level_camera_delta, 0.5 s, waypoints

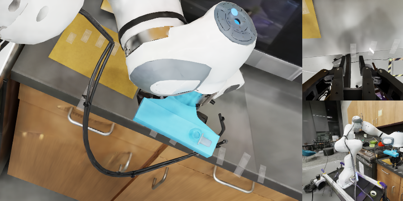R 272 822 361, 1 100 -3, 92 -2 -40, 30. Camera 1008, 27 86 43, 95 -30 0

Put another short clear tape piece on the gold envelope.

R504514504503497501501
